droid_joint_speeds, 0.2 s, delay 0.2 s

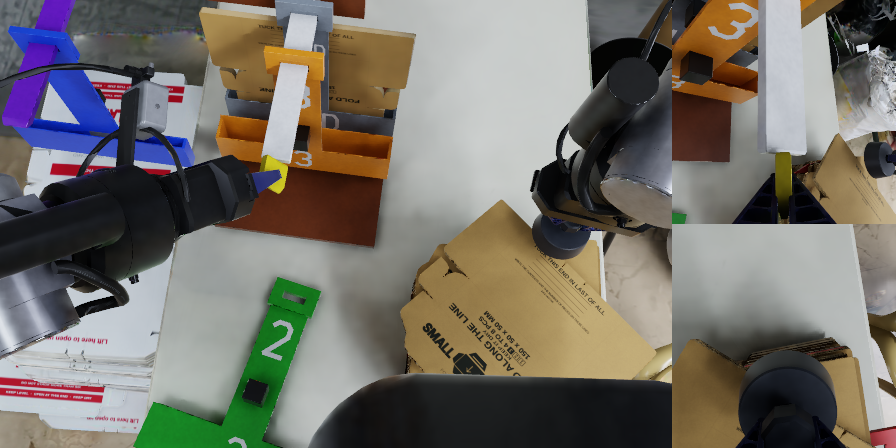R joints -71 -65 59 -108 -74 85 -16, 400 -221 188, 21 -6 -98, -24 -97 1, 27. L joints -38 85 -39 -133 58 31 10, 405 113 280, 58 -58 -58, -8 -75 66, 8. Camera 121 38 891, 36 1 -93, 3 -100 0

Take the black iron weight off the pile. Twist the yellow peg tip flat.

[-0.05, 0.26, 0.06, 0.77, 0.06, -0.14, -0.41, 1.00, 0.47, -0.03, 0.18, 0.16, 0.38, -0.58, 0.42, 1.00]
